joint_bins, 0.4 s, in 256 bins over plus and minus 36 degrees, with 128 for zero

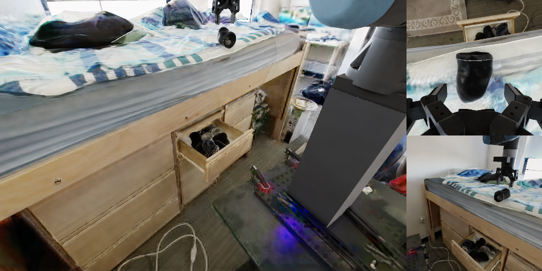R joints -200 -52 86 -124 -90 156, 692 -104 54, 0 0 -100, -8 100 0, 84. Camera -133 539 168, 68 -44 -59, -53 -84 2

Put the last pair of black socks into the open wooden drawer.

128 134 131 118 127 132 251
